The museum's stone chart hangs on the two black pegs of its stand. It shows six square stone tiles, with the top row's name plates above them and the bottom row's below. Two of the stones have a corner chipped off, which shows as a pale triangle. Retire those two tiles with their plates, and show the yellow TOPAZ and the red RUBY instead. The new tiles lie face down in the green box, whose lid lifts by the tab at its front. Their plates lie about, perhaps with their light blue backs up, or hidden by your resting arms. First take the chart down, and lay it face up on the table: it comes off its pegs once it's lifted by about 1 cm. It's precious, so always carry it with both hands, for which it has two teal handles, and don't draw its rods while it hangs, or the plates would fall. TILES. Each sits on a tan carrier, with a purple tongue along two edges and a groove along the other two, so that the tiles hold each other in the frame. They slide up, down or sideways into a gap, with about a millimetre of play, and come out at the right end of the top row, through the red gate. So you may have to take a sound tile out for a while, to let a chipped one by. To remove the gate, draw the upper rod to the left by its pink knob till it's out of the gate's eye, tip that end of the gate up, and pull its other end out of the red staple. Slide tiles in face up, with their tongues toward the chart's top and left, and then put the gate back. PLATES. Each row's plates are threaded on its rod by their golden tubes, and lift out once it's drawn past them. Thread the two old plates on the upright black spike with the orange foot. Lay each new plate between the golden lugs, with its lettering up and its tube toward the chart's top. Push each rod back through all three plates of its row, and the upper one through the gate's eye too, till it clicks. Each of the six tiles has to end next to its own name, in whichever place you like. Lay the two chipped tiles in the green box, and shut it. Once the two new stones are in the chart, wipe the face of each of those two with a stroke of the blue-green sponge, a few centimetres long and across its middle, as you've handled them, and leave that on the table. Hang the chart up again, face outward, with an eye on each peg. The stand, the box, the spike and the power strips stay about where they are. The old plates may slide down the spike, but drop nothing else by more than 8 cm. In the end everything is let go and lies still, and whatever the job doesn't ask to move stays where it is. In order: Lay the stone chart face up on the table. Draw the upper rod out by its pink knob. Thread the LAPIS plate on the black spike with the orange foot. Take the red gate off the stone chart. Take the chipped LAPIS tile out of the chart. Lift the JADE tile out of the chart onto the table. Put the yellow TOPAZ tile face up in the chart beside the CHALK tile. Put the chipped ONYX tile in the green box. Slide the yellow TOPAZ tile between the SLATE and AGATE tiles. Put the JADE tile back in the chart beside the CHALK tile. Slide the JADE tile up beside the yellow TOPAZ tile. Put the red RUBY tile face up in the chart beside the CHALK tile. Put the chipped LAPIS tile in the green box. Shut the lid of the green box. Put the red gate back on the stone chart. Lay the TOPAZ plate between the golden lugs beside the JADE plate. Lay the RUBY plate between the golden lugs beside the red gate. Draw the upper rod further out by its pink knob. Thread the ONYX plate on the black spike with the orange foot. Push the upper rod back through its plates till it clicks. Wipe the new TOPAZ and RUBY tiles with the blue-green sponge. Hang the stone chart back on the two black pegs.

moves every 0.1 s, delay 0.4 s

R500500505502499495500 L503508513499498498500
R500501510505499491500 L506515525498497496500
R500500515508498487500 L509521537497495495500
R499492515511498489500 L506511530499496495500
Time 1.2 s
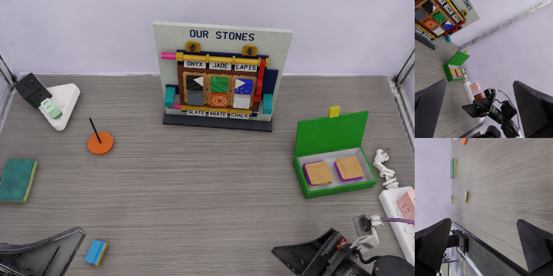C557 R538677300439533572550587502087 L452629295542483589534412467087

R498483518515497488485 L504500529502494493485
R497476522518497488485 L504493529506494490485
R497474525519497486489 L506497534506494489489
R498476522517497489500 L505498527505495491500
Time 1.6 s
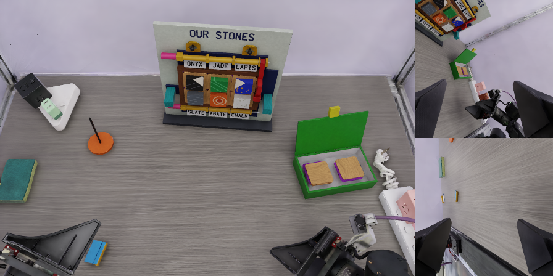C557 R539684301443543570559581498085 L456641305540493591536409477086

R498476523517497489500 L504494527506495490500
R498476524518497488500 L505486527508495489500
R497476526519497486500 L507490534508495488500
R496476522517497489500 L506494527506496490500
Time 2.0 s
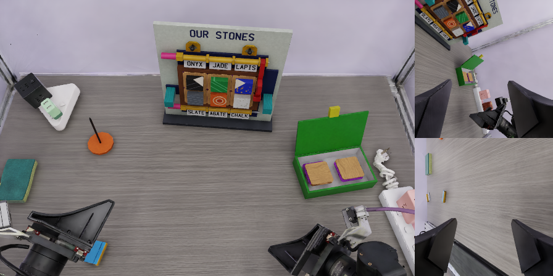C557 R538684305446545571568573505072 L458648315535497594534407484073

R497475523518497489500 L506492526507496489500
R498474525518497488500 L506485526509495488500
R497474527519497487500 L507484532510495487500
R496475524516497490500 L506486526509496489500
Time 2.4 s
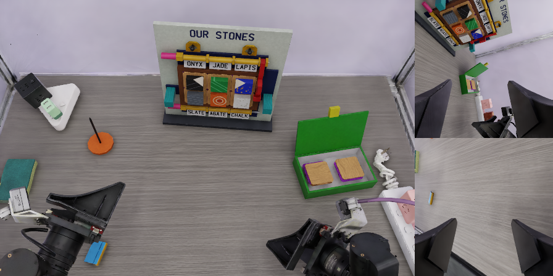C557 R538684308449547572576564511072 L460655324530500595533406490073

R496476524516497489500 L506481528510496488500
R496476525517497488500 L507469532513495486500
R495473527519496487500 L510473540512494486500
R495473524517497490500 L508477532510495488500
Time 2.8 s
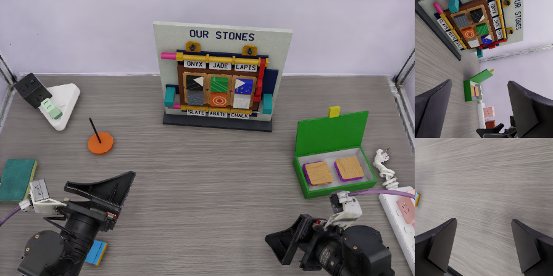C557 R539685312453548574583553517072 L462665332526506596530405497073

R496474525517497490500 L508479531510495489500
R496474526517497489500 L508479532510495488500
R495474528518497487500 L511486540508495488500
R494474524516497490500 L509487531507496490500
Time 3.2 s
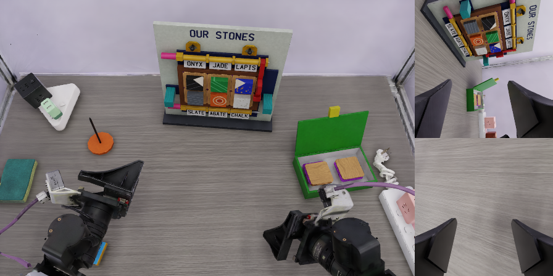C557 R539686315457550575588541523072 L464668342521504598525403499073

R495473525517497490500 L509488531506496490500
R495473526517497489500 L509488533506496489500
R494474528518497487500 L512494540505495489500
R494474525516497490500 L510495531504496491500
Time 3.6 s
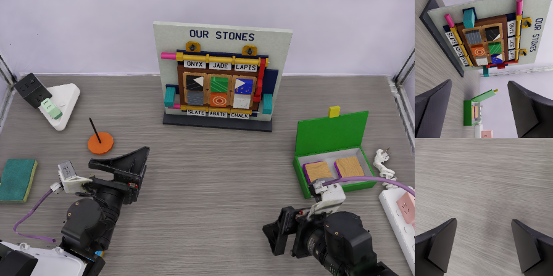C557 R539686320461550577592527528072 L466672352516503599520402500073

R494473525516498490500 L509497531504496491500
R495472527517498490500 L510496533504496490500
R494473529518497488500 L512500541503495490500
R493474525515497491500 L510498531503496491500
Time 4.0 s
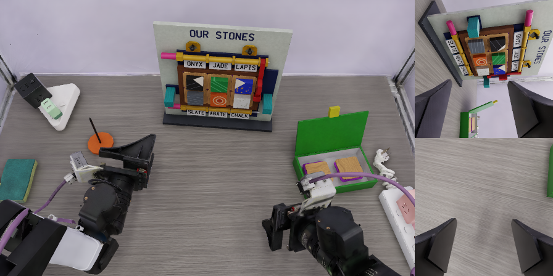C557 R539686323465550579593515533072 L469676361512503599515401501073

R494473526516497489500 L509500530502496492500
R493472529518497487500 L509504532501495492500
R492472529518497488500 L510505532500496493500
R493474531519496485500 L509503533500497494500
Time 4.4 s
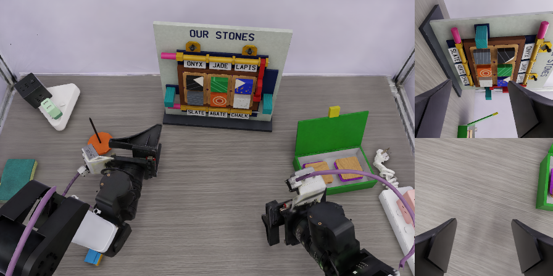C557 R539687327468549581593501536072 L471680371508503600509400502073

R493473534520496482500 L507498532500499496500
R492471538522496480500 L505491526501499497500
R491471539523495478500 L503491517
R493470539523495478500 L500494508
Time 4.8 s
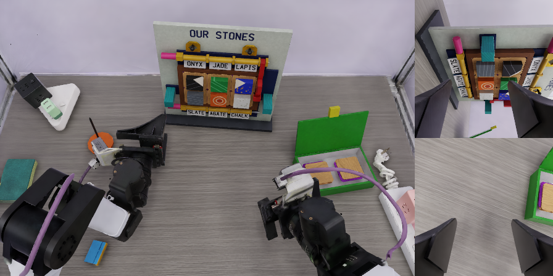C557 R539687332472547584591485539072 L473684379504504600504400503073

R493469539524496478500 L499494506
R492468540524495478500 L499492506
R491468539524495478500 L499491506502500498500
R492468539524495478500 L499493504
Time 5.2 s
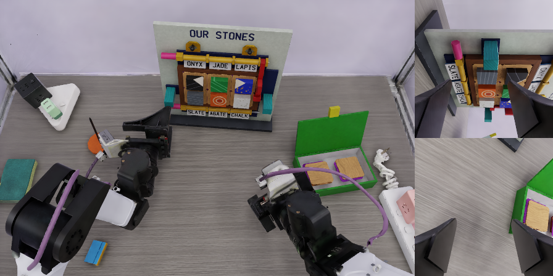C557 R539688339477544587582461541072 L475684384504504600503400504073

R492467539524495478500 L499495502
R491467538524495478500 L501498500
R492467538524495478500 L502498500
R493467538524496478500 L502498500
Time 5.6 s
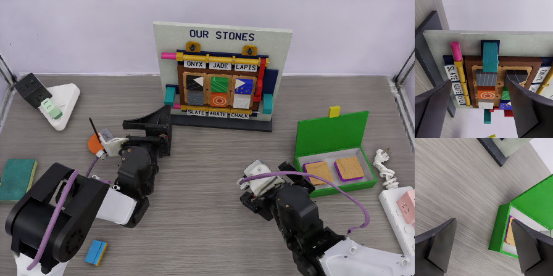C557 R539689347481538591568438540072 L475683385503503600502400503073

R494467538524496478500 L502498500
R494467537524496478500
R496467537524496478500
R496467536524496478500
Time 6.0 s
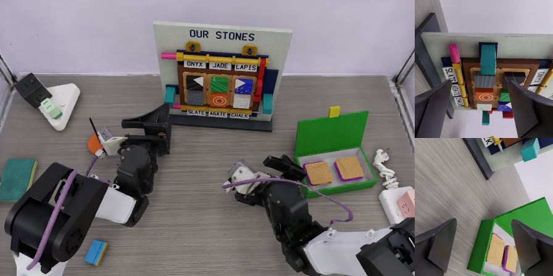C557 R537689356482529594544417534072 L475682386503503600501400503073

R495468535524495478500
R493468534524495478500
R492469531522494480500
R492469525519495485500
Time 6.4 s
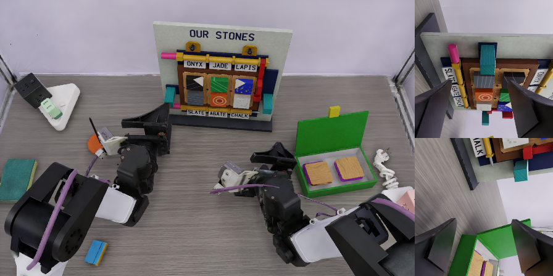C557 R537689365484520597521405523072 L475682386503503600501400503073

R492468521516496491500
R493469519513497497500
R493472518511497500500
R495477517509498501500
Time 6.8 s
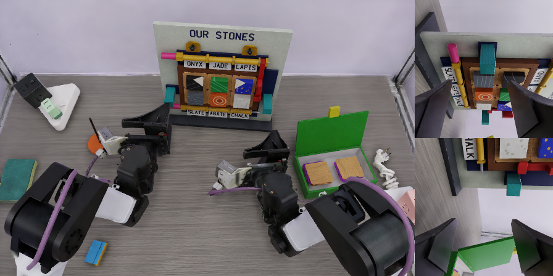C557 R537689372483513598502401514072 L475682386504503600501400503073

R496480516507498502500
R495482516506498502500
R495482515506498502500
R495484512505498502500
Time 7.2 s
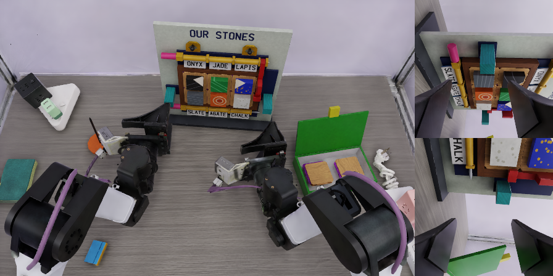C557 R537686376482508598497400508072 L475682386504503600501400503073

R495487509504498501500
R495488507504498501500
R494488507504498501500
R495488507504499501500
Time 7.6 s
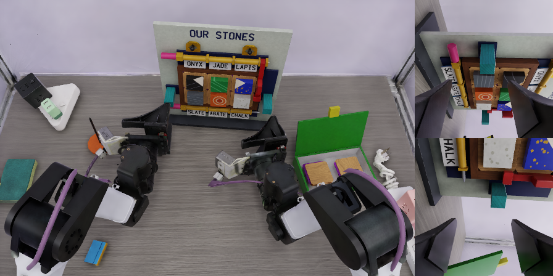C557 R537685378482506598498400506072 L475682386504503600501400503073

R495488507504499501500
R496488506504499501500
R498492503
R499496501
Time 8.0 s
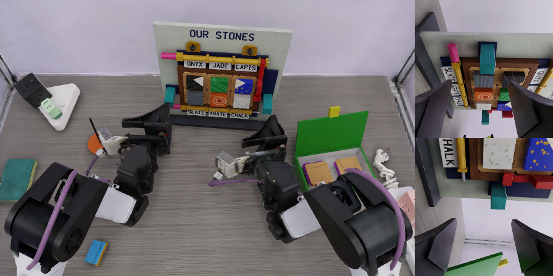C557 R537684379482505598498400505072 L475682386504503600501400503073

R500498500
R500498500
R500498500
R500498500
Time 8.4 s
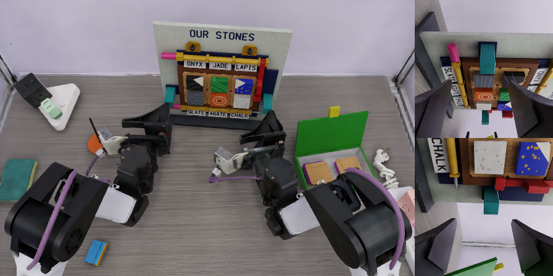C557 R536682380481503598498400503072 L475682386504503600501400503073

R500498500
hold
hold
hold
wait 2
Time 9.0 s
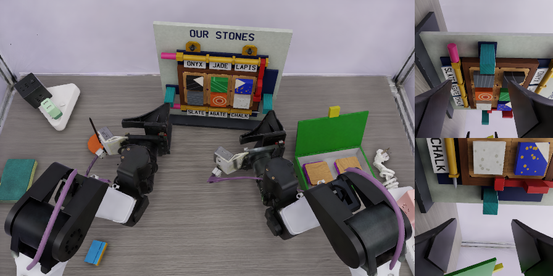C557 R536682380481503598498400503072 L475682386504503600501400503073

hold
R499498502 L500498503501500500500
R499496505501500501500 L500497506
R498494508 L500495509502499499500
R498495509 L500497511
R499499506 L499503508
R500503503 L498509505
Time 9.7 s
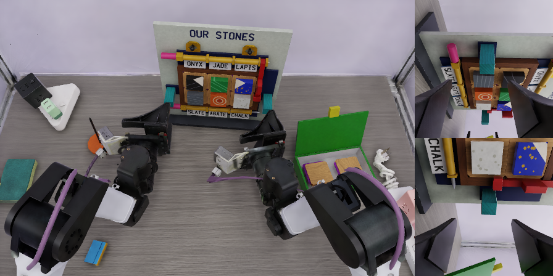C557 R535681381481501598499400501072 L475681386504502600501400502073

R500508506497499499500 L497514507497499501500
R501508510497499499500 L497515511497499502500
R501508515497499499500 L497515516497499501500
R501508516497499499500 L497516517497499502500
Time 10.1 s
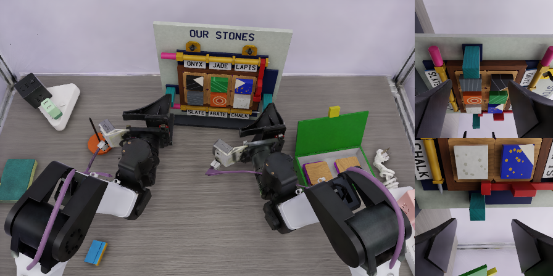C557 R535677383481498598500400498072 L476677389504498600499400498073

R500509515496499498500 L497517516496500502500
R499509512496499498500 L498518513496500502500
R499510510495499498500 L498518511496500502500
R499510509495499498500 L498518511496500502500
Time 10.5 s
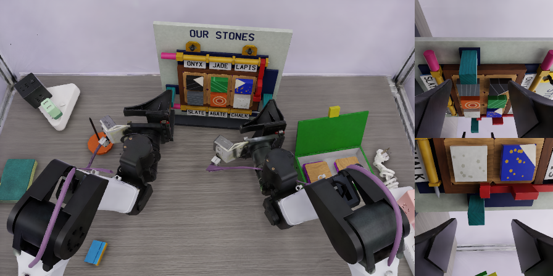C557 R536677387481497598501400497072 L476676392503497600499400497073

R500510510496499498500 L498518510496500502500
R500510510496499498500 L498517511497500502500
R500511508496499498500 L498517509497500501500
R500510504496499498500 L498517506497500501500
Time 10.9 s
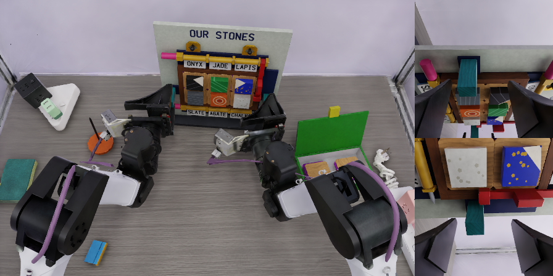C557 R536677390481497598501400497072 L477676396503497600499400497073

R499509502496499499500 L498518503496500502500
R499508501496499499500 L497516501496500502500
R499508501496500499500 L497516501497500502500
R499508501496500499470 L497514501497500501469
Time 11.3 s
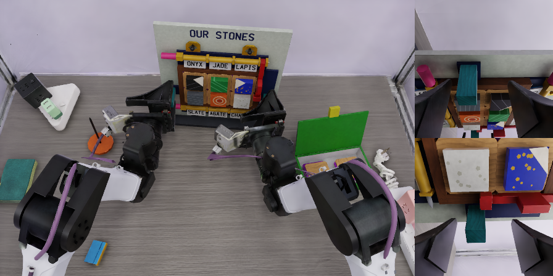C557 R536678393481497598501400497072 L477676399503497600499400497073

R499506500497500499470 L497513501498500501469
R500504500498500499478 L498510501498500501478
R500502500 L499505500
hold
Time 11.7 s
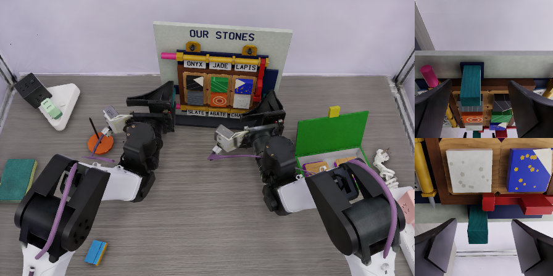C557 R536679393480499598500400499064 L477678399503499600500400499065

hold
hold
hold
hold
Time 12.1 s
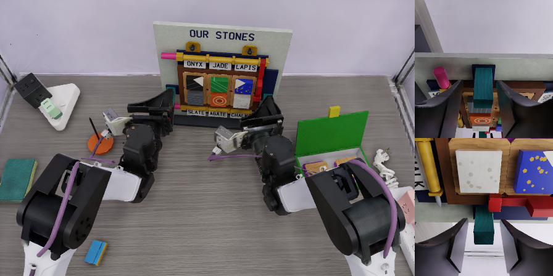C557 R536680393480501598499400501042 L476681399503501600501400501042

R500498500501500501460 L500499500501500500460
R500498500501500501460 L500499500500500500460
R500498500501500501471 L500498500501500500471
R500499499500500500479 L500502500499500500479
R500499500500500500479 L500502500499500500479
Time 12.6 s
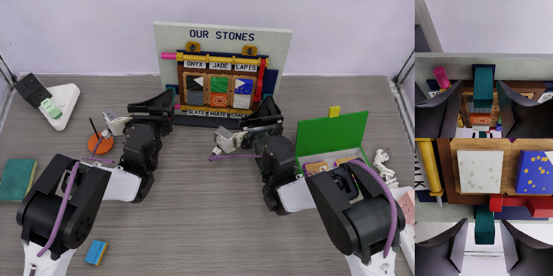C557 R536680393480501598499400501029 L476681399503501600501400501030

R500500500500500500479 L500502500499500500479
hold
hold
hold
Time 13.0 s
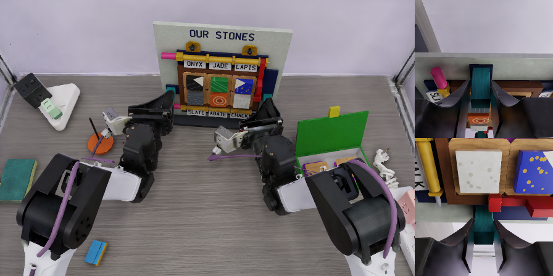C557 R536680393480501598499400501022 L476680399503500600500400500022

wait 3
R500497500 L500497500
R500494500 L499492500500501500490
R500491499 L499489499
R500488499 L499486499
R500488499 L499486499
R500489499 L499486498
R500488499 L500486498
R501489499 L500486498
R501489499 L500486499
R501488499 L499486499
R501489499 L500487498
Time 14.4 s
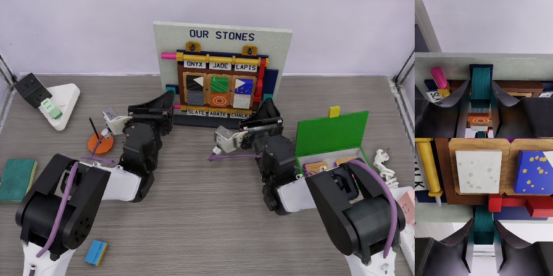C557 R536680393480501598499400501022 L476680399503501600500400501022

R501490499 L500488498
R501491499 L500488499503501500490
R500491499 L500489499504501499490
R500491500 L500489500504500499490
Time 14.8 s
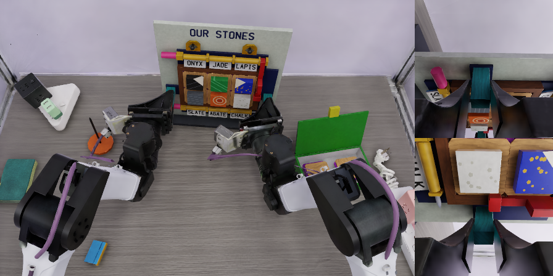C557 R536680393480503598499400503022 L476680399503503600501400503022

R500491500 L500489500504500499490
R500491500 L500490500504500499490
R500491500 L500490500504500499490
R500492500 L500490500504500499490
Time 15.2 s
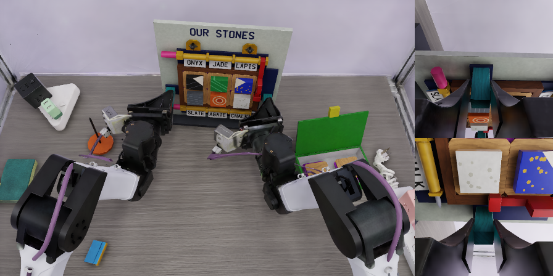C557 R536679393480504598500400504022 L476680399504504600501400504022

R500492500 L500490500504500499490
R500492500 L500490500504500499490
R500492500 L500490500504500499490
R500492500 L500490501504500500490
R501493501 L500491501503499500490
R501494501 L500492501503499500490
R501495501 L500493501
R501497501 L500495501
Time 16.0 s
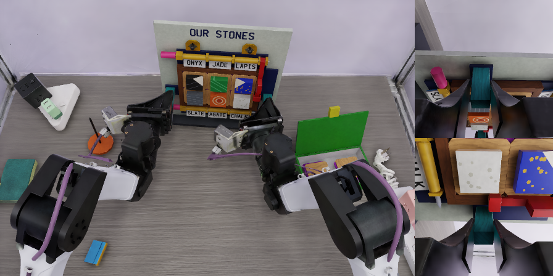C557 R536679392480503598499400503022 L476679398504503600501400503022

R501498501 L500496501
L500497501
L500497501
L500497501
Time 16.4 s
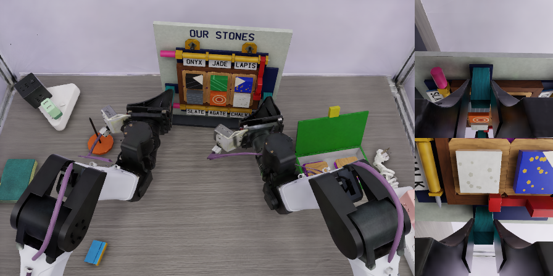C557 R536678392480502598499400502022 L476678399504501600500400501022

L500498501
L500498501
L500498501
L500498501
hold
L500498501
L500498501
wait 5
R499501499 L499500499
